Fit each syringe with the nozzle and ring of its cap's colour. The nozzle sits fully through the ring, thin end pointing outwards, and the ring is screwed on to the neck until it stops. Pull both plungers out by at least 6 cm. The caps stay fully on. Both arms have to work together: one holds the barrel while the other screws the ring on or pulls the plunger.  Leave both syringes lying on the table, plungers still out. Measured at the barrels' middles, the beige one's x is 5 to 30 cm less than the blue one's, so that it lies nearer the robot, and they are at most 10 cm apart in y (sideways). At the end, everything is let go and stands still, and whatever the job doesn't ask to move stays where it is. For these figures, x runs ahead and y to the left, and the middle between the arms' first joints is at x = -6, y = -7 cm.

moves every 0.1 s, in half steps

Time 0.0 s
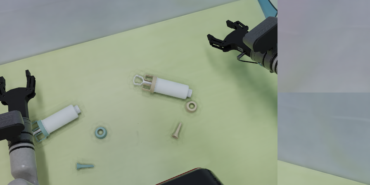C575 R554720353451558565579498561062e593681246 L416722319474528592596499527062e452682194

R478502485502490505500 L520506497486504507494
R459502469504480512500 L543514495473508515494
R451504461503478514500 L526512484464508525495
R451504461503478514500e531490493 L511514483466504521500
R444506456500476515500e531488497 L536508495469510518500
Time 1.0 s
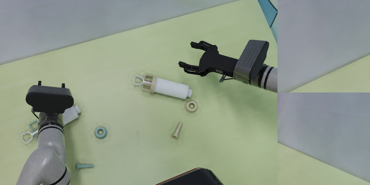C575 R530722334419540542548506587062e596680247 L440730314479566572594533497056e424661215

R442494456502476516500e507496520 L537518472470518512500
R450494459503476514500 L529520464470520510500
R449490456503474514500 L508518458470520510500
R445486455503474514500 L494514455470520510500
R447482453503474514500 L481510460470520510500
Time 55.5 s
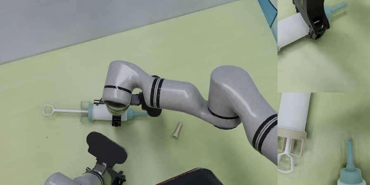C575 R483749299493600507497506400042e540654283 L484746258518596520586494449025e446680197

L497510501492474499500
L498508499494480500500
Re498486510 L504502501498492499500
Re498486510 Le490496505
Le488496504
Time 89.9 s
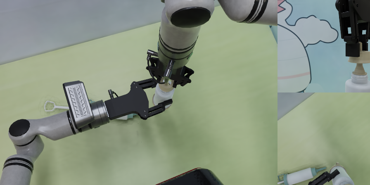C575 R515676300500600500595499469028e565606303 L516695300595502532532500405042e439668227

R500516500
R500514500
R498514499
R498514499
R500514500
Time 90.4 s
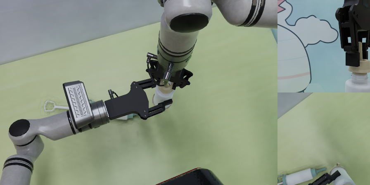C575 R515680300500600500595499469028e565608303 L516695300595502532532500405042e439668227

R500514500
R500510500
R500504500
hold
hold
R500504500500516500490
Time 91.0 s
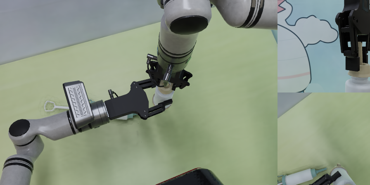C575 R515681300500600500594500466028e565609304 L516695300595502532532500405042e439668227

R500510500500532500490
R500514500500536500490
R500516500502536501490
R500514500502568501490
R499508502500600500490
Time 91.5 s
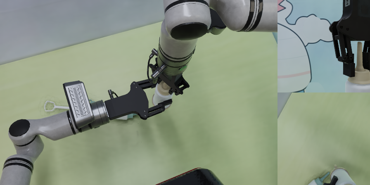C575 R515684300500600500566500425028e566609304 L516695300595502532532500405042e439668227

R497502501499606502490 L500496500
R497500501500606500490e499510502
R499500502500606500490e499512502
R499502502500608500490 L503498497
R499502502502608501490 L503498497
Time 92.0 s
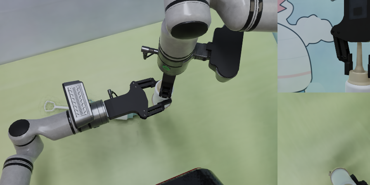C575 R515684300500600499469499405028e566610304 L516695301595502533533500405042e439668227

R499502504502606501490 L503498497
R498500506502606501490 L501496498
R500500500500500500490 L501496498
R500500500500500500490
R500502500500530500490
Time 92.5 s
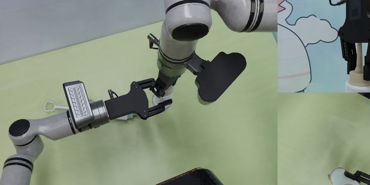C575 R514684299500600499430499429029e566609304 L516695300595502532532500405042e439668227

R499502502500512500490
hold
hold
R499500502500502500520
R499500502500502500520
R501486503500500500518
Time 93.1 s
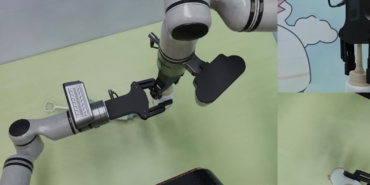C575 R514684299500600498428499431045e566608304 L516694300595501532532500405042e439668227

R501470503
R504446501 L497506503
R504430500 L496510505497496501490
R504434500 L496510505
R510484495497492512500 L490510503493494497490
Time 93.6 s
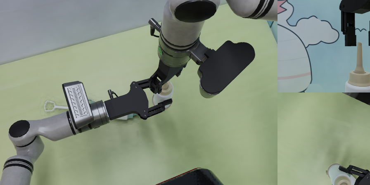C575 R514672299497600498429497430048e568603302 L516695300594501533533498406042e439668226

R516528493492484525500 L485512505486490492490
R517548494488486532500 L483512506484488492490
R513546494487486533500 L484510507486490492490
R513548494487486533500 L483512506487490490490
R513548494487488533500 L482514508485490490490
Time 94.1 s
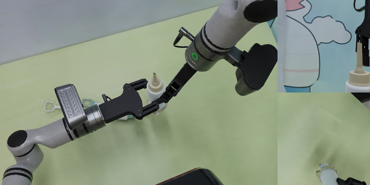C575 R517682296471595486446472421048e591617302 L511697302591499541540484410042e439670222

R513548494489488534500 L483512504485490490490
R514548493489488534500 L485508505485490490490
R513550490487490533500e567594451 L483510506485488490490
R511548489486490535500e554594446 L484510507487490489490
R509550488488492536500 L485512505487490489490
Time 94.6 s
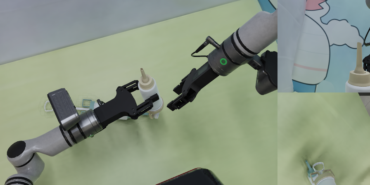C575 R520694295446580473470452418048e609638291 L507700303587496549546469417042e440673219

R509548488488494536500 L488508504485490488490
R509546488492496538500 L488508504485490488490
R506544490493500538500 L490508505485490488490
R506544490504508534500 L491508505485490488490
R508546490512518529500 L492508503487490489490
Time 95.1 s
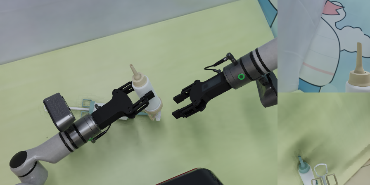C575 R522706293424559472488446417048e616655274 L504701305582493557548454425042e441675215

R509548493521524513500 L493508502487490489490
R510550495526526500500 L493506502488492487490
R501544496526522493500 L493506502488492487490
R499544497523522490500 L495506502486490486490
R489532500515512495500e492522454 L495506502486490486490
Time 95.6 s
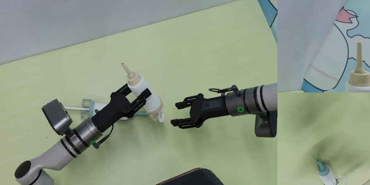C575 R522717291423563499472465411048e621662252 L502702305576491564548441435042e443677210

R488526502e484522481 L496506500488492487490
R484518502 L495506502488492487490
R486514499 L496506500489492485490
R487510501 L496506500489490485490
R488510502 L496506500489492485490
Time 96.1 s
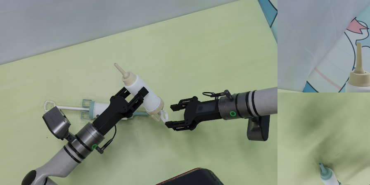C575 R519721291423563500471466411048e618665250 L501703306570488571544429445042e445679206

R490506503 L498504499493496491490
R493504502 L499504502493496491490
R490506503 L497504501490494487490
R493506502 L500504500493494491490
R490506503 L498504499493494491490
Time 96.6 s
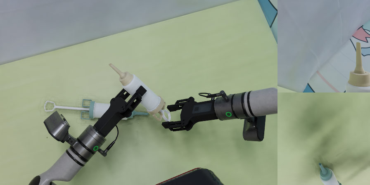C575 R517723291423563500471466411048e617666251 L500703306565487575540422451042e447680204

R490508503 L497504501492494488490
R493504502 L497504501493496491490
R497502501500500500460
R497500501500500500460
R499500502500500500464
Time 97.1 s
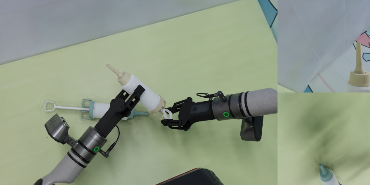C575 R516724291423563500471466411031e616667251 L499703307563486576537419455042e448681202

R499500502500500500470
R499500502500500500470
R499500502500500500470
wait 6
R507506494
R514512491
R526522482
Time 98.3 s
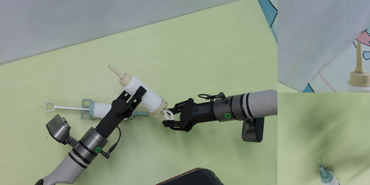C575 R518725290422563501472466410031e617667249 L500704306564487576537418455042e448681202

R536530475 L495496502
R541536471 L495496502
R544536470 L495498502
R539534472 L497498503
R534530475 L497498503
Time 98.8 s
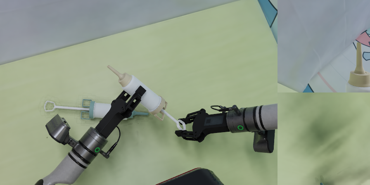C575 R527732285422563501472467410031e619666241 L500704306563487576537418455042e448681202

R525524480
R520518482
R511510487496500499518
R508508490496500499518
R506506491498500499516
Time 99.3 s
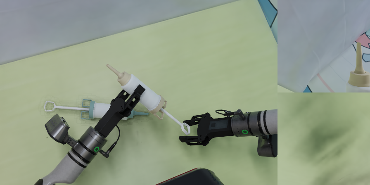C575 R530734284423563501471466411046e619665238 L499703307563486577536418455042e448681202

R501502492 L503506499
R500500494 L503506499
R500500494 L503504499
R500500494
R507492494
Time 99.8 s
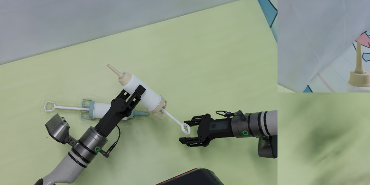C575 R530734283422563501471466411048e619665238 L499703307563486576537419455042e448681202

R516484493
R526476493
R532470491
R529472492
R524478492
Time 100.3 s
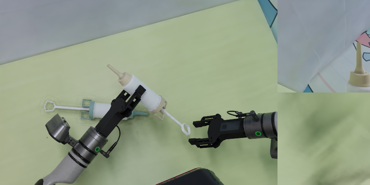C575 R536728281422563501471466411048e623661235 L499704306563486576537418455042e448681202

R514488497
R505498498
hold
hold
L500514489490506509490
L502526479479512520490
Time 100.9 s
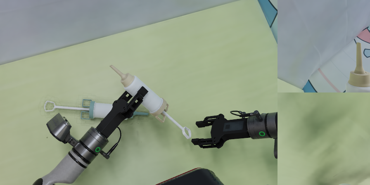C575 R537727281423563501471466411048e624660235 L501705305566492575538417458042e445679201

L492534476475512526490
L488538476476514529490
L488538476476516529490
L489532479477516530490
L492530477480518529490
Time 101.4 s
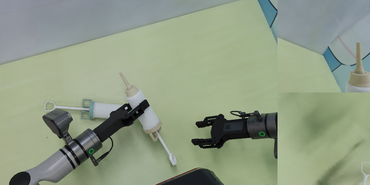C575 R537727281423563501471466411048e624660235 L501713299574521564549418470042e429670200

L491530479480518529490
L493528480482518529490
L492526482484520530490
L491526484484520530490
L493524484484520530490e484430573
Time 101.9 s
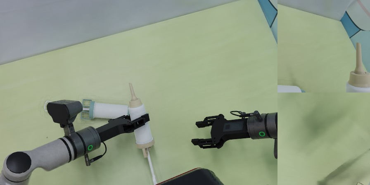C575 R537727281423563501471466411048e624660235 L501722291574552542565427477042e417650217

L496522483486522529490e497436572
L497524481488524530490
L498522482486524529490
L497522486488524530490
L498524484490524531490
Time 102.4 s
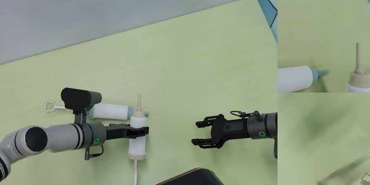C575 R537727281423563501471466411048e624660235 L500730284564575519577442472042e421635235

L502522484490524531490e540472557
L505522483493524529490e543482549
L502528479495526530490
L503528475494524532490
L505524483496524533490
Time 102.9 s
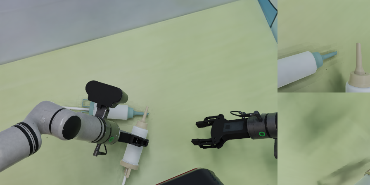C575 R537727281423563501471466411048e624660235 L499737278543590502584461461042e434627249

L507526483498524533490e564498540
L505526487500522532490e563512531
L501530487502522533490
L500526494503520536490
L506520500505518536490
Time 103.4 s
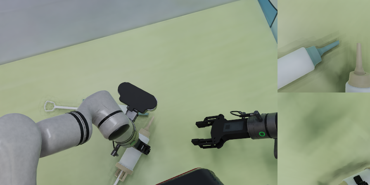C575 R537727281423563501471466411048e624660235 L499744275513599497585487448042e453627258

L506518502507516537490e584524516
L504516501509512536490e579536507
L499516497509508536490
L501508496506506522490
L504508500505506515490
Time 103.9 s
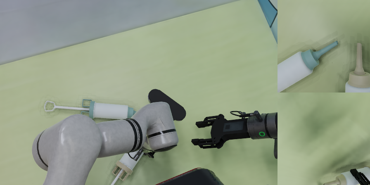C575 R537727281423563501471466411048e624660235 L499747275487599504581513443042e471631260

L497510503506502517490e527538491
L504506501504502512490e513542490
L500512494
L498512499
L500508500
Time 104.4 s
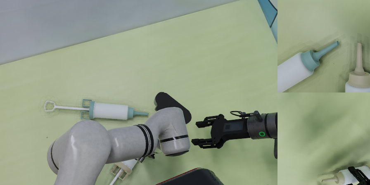C575 R537727281423563501471466411048e624660235 L499749275480598506579519442042e475637259

Le489518496
Le489518496
hold
hold
hold
L500502500500500500515
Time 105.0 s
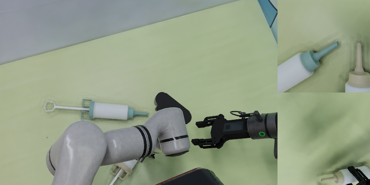C575 R537727281423563501471466411048e624660235 L499749275480598506579519442042e473639258

L500502500500500500515
L500498500500500500513
L502494501e490510498
L505452498e481488505
L508416490
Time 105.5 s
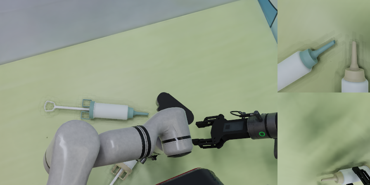C575 R537727281423563501471466411048e624660235 L500744274481598505579519442055e470638258

L472404489
L436412481
L418424478
L420434479
L436452483e429472485
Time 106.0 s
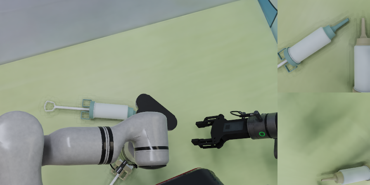C575 R537727281423563501471466411048e624660235 L486725267480598506579519441055e455625259

L452464490e446484485
L476482495
L491492501
hold
hold
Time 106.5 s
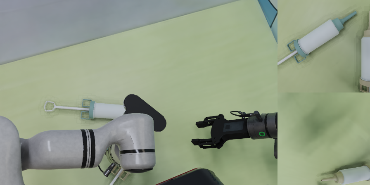C575 R537727281423563501471466411048e624660235 L482721266480598506579520442055e449623257

hold
hold
hold
hold
hold
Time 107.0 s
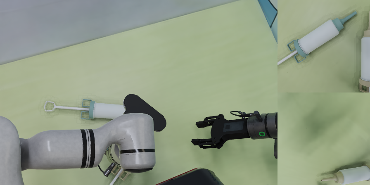C575 R537727281423563501471466411048e624660235 L482721266480598506579519442055e449623257

hold
hold
hold
hold
hold
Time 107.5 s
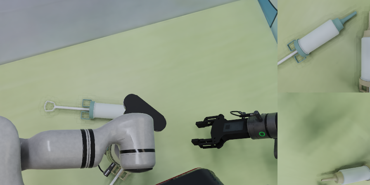C575 R537727281423563501471466411048e624660235 L482721266480598506579519442055e449623257

done
